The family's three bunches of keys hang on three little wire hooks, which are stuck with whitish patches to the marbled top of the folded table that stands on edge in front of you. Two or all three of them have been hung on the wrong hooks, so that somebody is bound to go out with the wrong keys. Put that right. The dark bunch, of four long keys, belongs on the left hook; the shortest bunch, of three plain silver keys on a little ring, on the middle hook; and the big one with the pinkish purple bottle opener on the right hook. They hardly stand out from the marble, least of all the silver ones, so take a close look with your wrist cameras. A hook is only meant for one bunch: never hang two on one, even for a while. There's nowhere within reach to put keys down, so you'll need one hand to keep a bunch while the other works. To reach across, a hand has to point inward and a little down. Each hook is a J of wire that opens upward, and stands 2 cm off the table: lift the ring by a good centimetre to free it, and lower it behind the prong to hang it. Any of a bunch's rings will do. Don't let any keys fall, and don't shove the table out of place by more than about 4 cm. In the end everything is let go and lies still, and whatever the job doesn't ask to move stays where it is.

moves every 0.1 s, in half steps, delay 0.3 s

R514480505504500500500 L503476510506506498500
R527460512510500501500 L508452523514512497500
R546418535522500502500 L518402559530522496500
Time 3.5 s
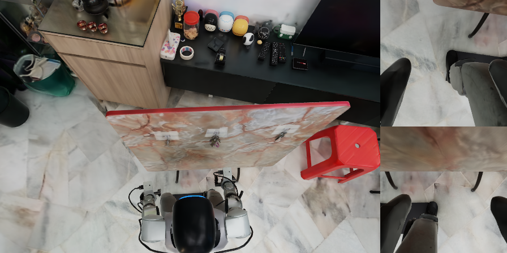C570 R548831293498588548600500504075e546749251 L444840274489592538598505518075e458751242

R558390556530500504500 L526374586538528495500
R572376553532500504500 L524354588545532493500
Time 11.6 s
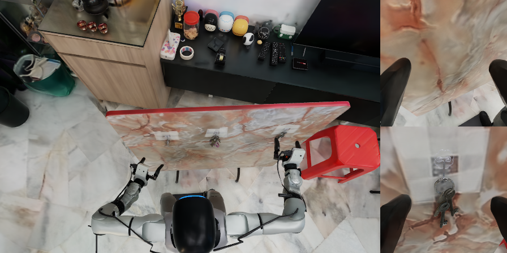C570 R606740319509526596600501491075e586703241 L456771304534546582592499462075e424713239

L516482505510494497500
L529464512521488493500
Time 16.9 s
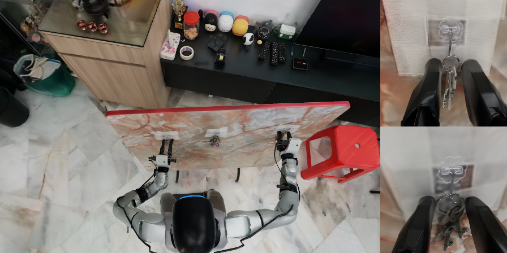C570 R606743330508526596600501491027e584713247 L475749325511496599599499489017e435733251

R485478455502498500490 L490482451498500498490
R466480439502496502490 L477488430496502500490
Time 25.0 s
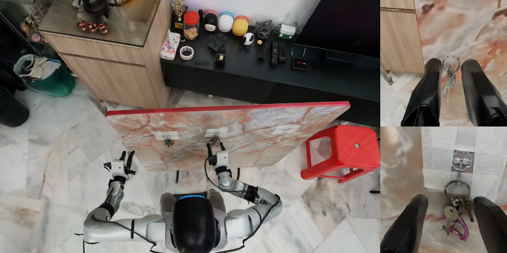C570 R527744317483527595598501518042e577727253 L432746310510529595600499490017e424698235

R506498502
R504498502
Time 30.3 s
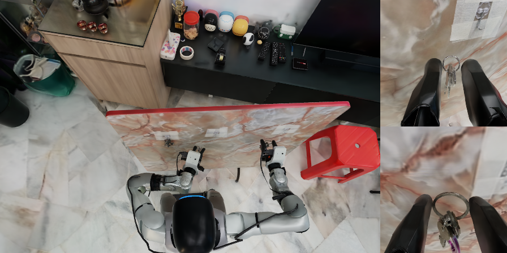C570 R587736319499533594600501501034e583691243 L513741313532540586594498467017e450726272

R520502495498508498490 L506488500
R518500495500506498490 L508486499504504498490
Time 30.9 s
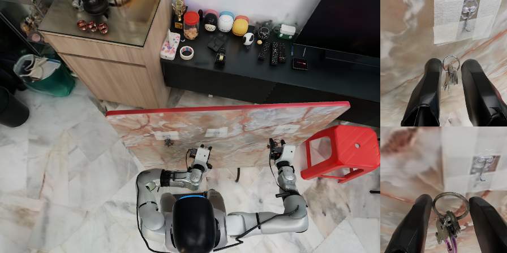C570 R595739319503537593600500496034e584693243 L518743315529544585595500468017e457726275

R504498500 L504496498
hold
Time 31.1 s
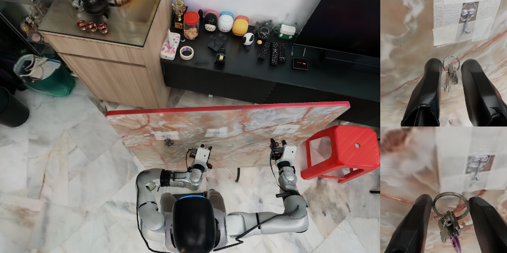C570 R596739319504538593600500495034e584693243 L518742315529544585595500468017e457726276

hold
hold
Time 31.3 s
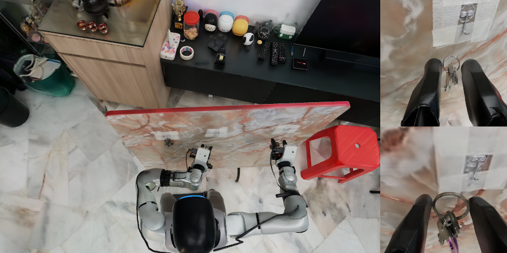C570 R597739319505537593600499495034e584693243 L519742315529543585595500468017e458725276

hold
hold
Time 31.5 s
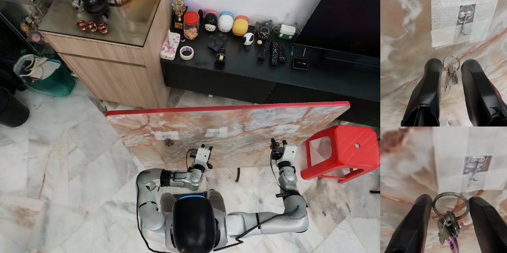C570 R597738319505537593600499495034e584693243 L519741315530543585594500467017e458725276

R522498508 L523500508496498502490
R543498515498504504490 L545500517494498502490
R555496518496504504490 L553506522490496503490
R553498518496504504490 L542512527490494505490
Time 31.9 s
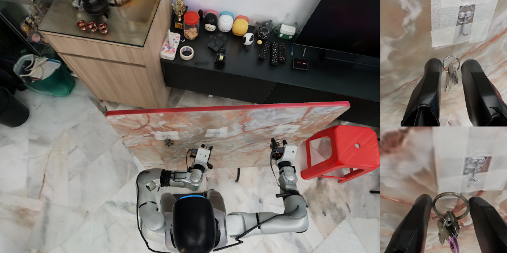C570 R597738319505537593600499495034e584693243 L520741315530543585594500467017e459725276

R533500510 L525510518492496505490
R514502503 L505510510494496504490
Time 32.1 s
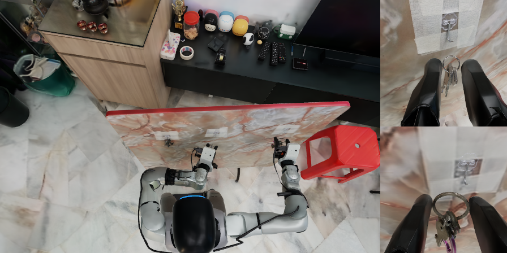C570 R601738321506538592600500493034e584695243 L525740316531544585594499466017e463724277

L494508506
R496500502 L496504504
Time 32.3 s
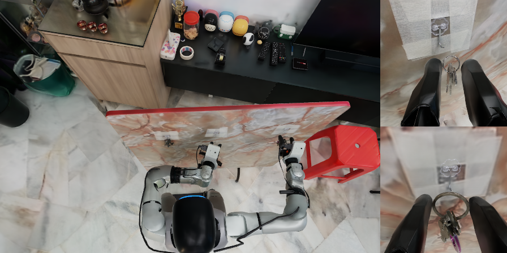C570 R605737322507538592600502492034e585697243 L528740317530545584594499467017e467723278

R496500502 L496504502
L496504502
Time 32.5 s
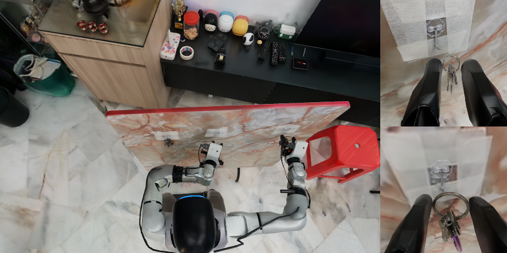C570 R607738322508539592599503490034e585698243 L530741318529547583595500467017e469723279

R496500502 L496502502
hold
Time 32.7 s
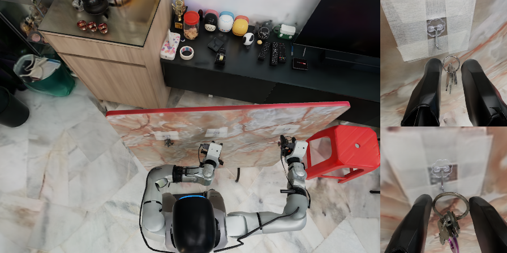C570 R607738322508539592600503491034e585698243 L530741318529547583595500468017e469723279

hold
hold
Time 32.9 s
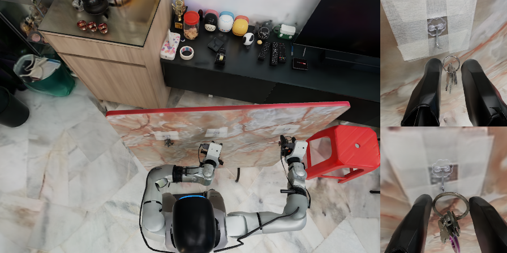C570 R607738322507539592600502491034e585698243 L530741318529548583595499468017e469723279

hold
hold
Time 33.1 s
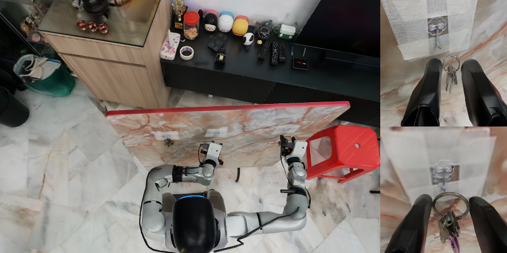C570 R606738322507539592600501492034e585698243 L530741318528548583595499468017e469723279

R499506514 L499504510
R498514528 L499506518
R500520534 L498506526
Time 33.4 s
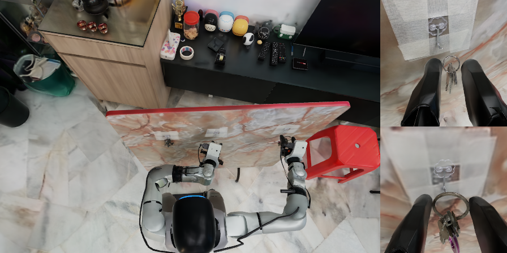C570 R606738323507539592600501492034e585699244 L529741318528548583595499468017e469723279

R504522530 L498504528
R507516517 L498502528
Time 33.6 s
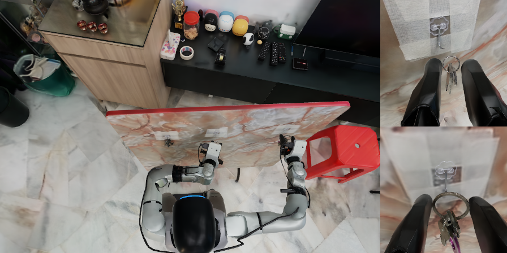C570 R606738324506538592600502493034e585700244 L529742319528548583595500469017e469723279

R506512504 L500502526
R504508496 L501500518e504508496
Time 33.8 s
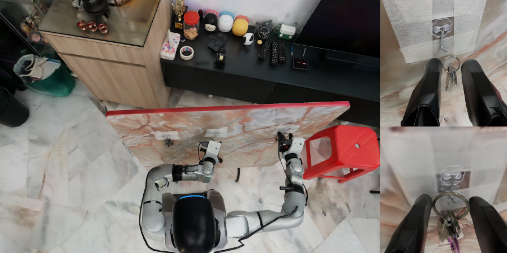C570 R605739328505538592600503493034e585704246 L529743321528549583595499469017e469722279

R500504498 L501498508e502510496
R500504498 L502496502
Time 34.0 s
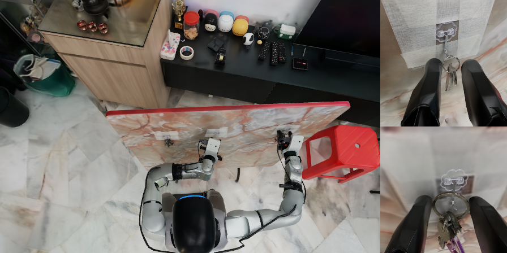C570 R605740330505538592600503493034e585706247 L529743323528549583595500469017e468722279

R498504498
hold
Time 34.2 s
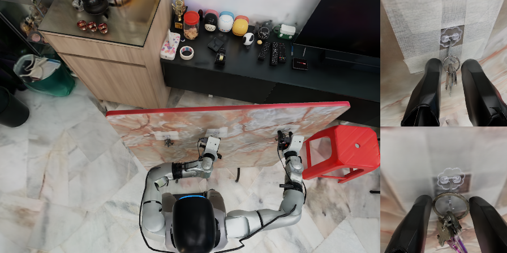C570 R606740329506538592600502493034e585706248 L528743325527549583595500469017e469722279

hold
hold
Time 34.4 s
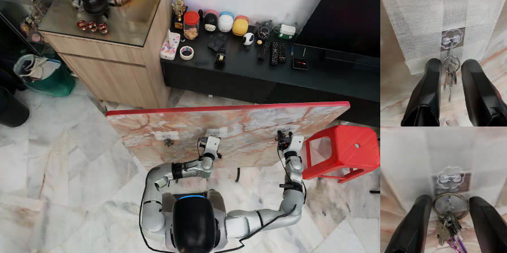C570 R606741329506539592600502493034e585706248 L528743326527548583595500469017e469723279

hold
hold
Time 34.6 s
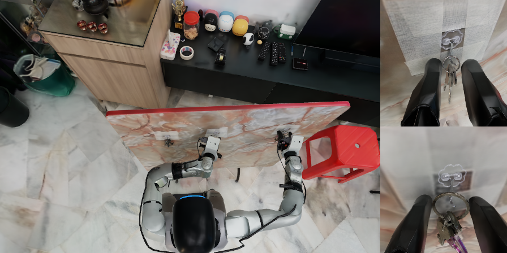C570 R605741329506539592600502493034e585706247 L528743326527548583595500469017e469723279

hold
hold
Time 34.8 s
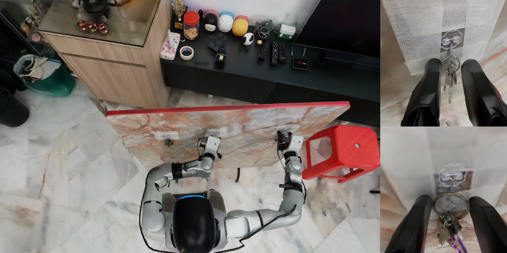C570 R605741329506539592600502493034e585706247 L528743326527548583595500469017e469723279

hold
R502506500 L502506500
R504512500 L502510502
R504516500 L502514502
R502516502 L500516504
R500510502 L498512504
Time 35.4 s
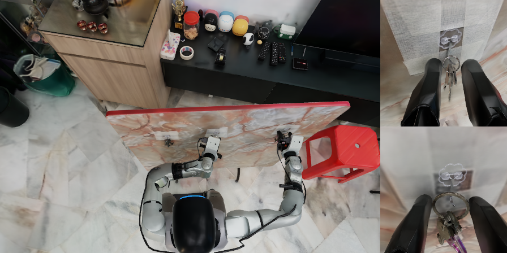C570 R606742329506539592600501492033e585706248 L529743325528548583595500468017e469723278

R500504502 L498506504
L498504502
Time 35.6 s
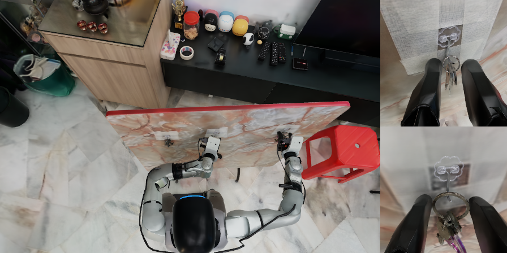C570 R606743329507539592600501492033e585707248 L529744325528548583595499468017e469723278

L496504502
L496502502
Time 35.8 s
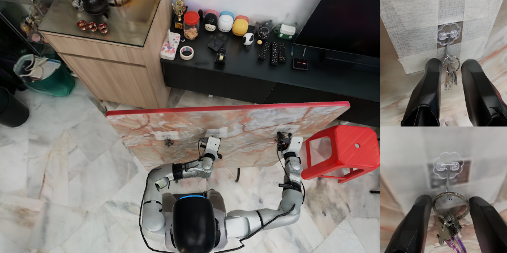C570 R606744329507539592600501492033e584708248 L529745326528548583595499468017e469724278

L498502502
hold
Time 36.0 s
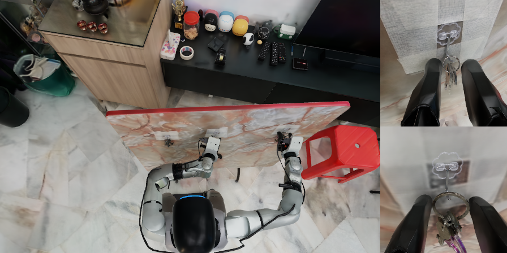C570 R606744329507539592600501492033e584708248 L529745326528548583595499468017e469724278

hold
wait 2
R500502500500500500514 L500500500500500500514
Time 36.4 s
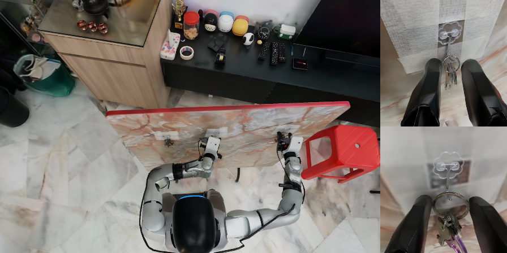C570 R606744329507539592600501492033e584708248 L529745326528548583595500468017e469724278

R500502500500500500511 L500500500500500500513
R500500500500500500508 L500500500500500500509
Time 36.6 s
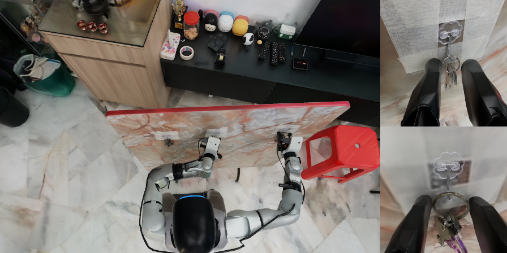C570 R606744329507539592600501492033e584708248 L529745326528548583595500469017e469724278

hold
hold
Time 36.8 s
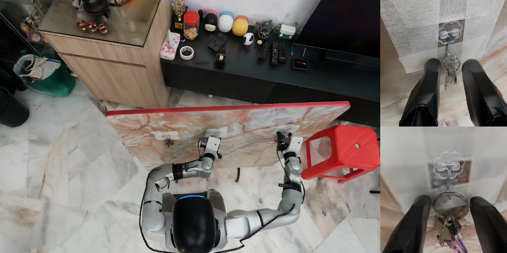C570 R606744329507539592600501492039e584708248 L529745326528548583595500469024e469724278

hold
R499500482500498498500 L502498474504500498500
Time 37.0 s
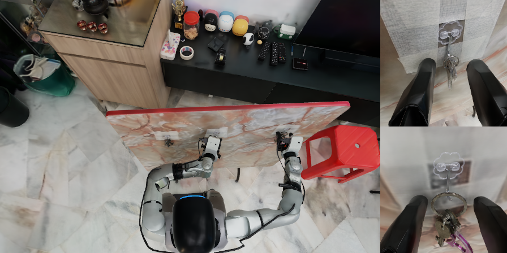C570 R606744329507539592600501492043e584708248 L529745326528548583595500469029e469724278

R500500466 L502496448506502498500
R500490452507488484500 L507490430512506495500
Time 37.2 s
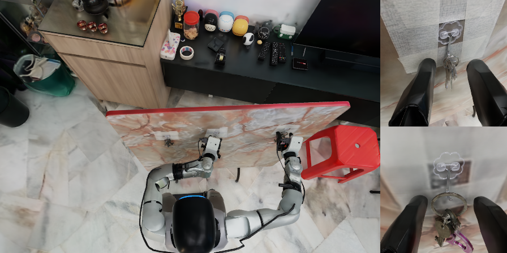C570 R606744329507539592600501492043e584708248 L529745326528548583595500469029e469724278

R498478452516478475500 L507484428517510493500
R497474460518476473500 L503488452512506495500
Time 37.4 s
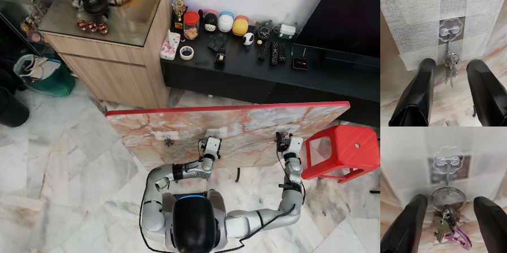C570 R607745327507540591600499493043e585707247 L529745324527547584595500469029e469725278

R496476472516478479500 L502492476508504497500
R497482486509488487500 L500498494
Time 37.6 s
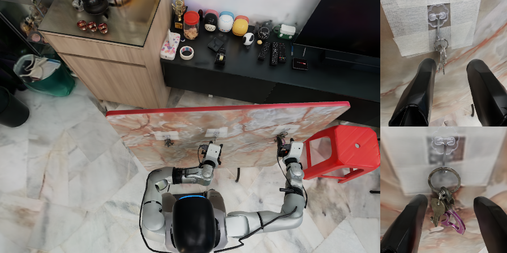C570 R607745322505540592600495496043e585705244 L530745318530544585594500467029e468727276

R503490492503496492500 L500500496
R502498496
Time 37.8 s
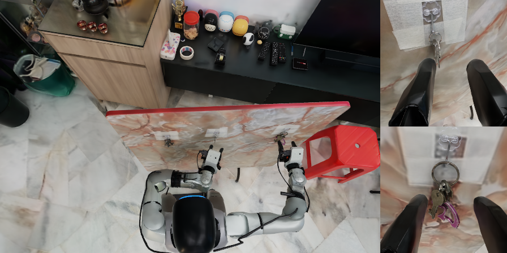C570 R607744318501535594599488503043e586704242 L530744314532541586594500466029e467729276

R502502496e501506492 L500502496
R504504496e501508492
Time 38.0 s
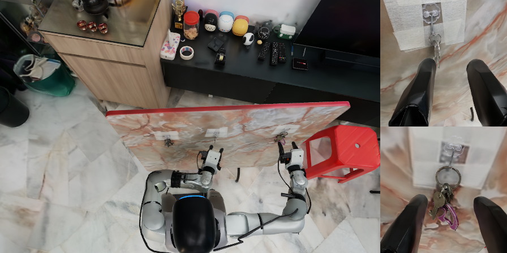C570 R606742317499532595599484507043e586704241 L530743314532540586594500465029e467729276

R504496502
R502494504
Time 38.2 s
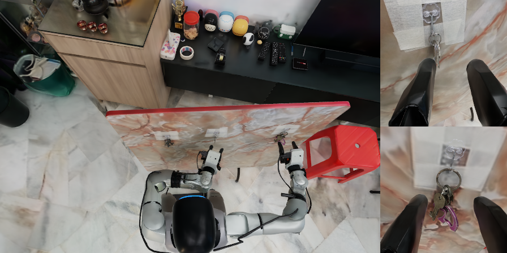C570 R606741317499532595598484507043e586704241 L530743314532540586594500465029e467729276

R504506496
R502506494
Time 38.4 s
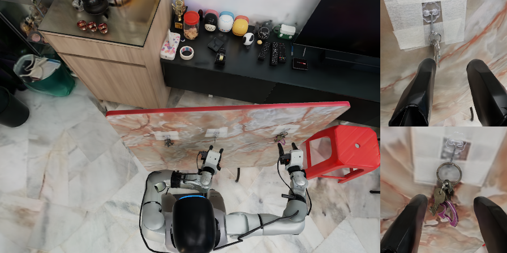C570 R606743316499534594598483507043e586704240 L529743314532540586594500465029e467729275

R502502498
hold
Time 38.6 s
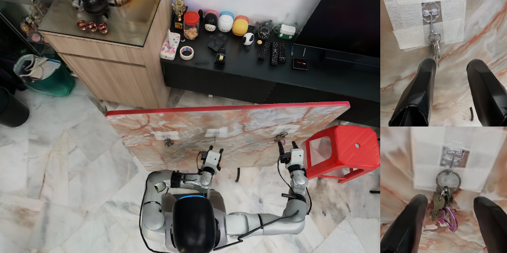C570 R606741317499532595598483507043e586704240 L530743314532540586594500465029e467729275

hold
hold
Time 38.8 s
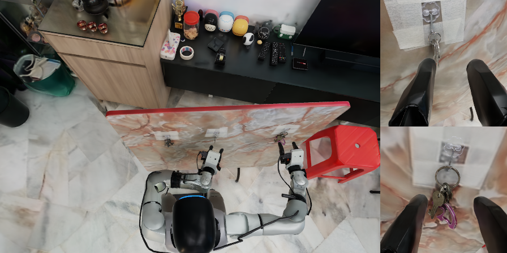C570 R607742317499533594598483507043e586704240 L530743314532540586594500465029e467729275

hold
hold
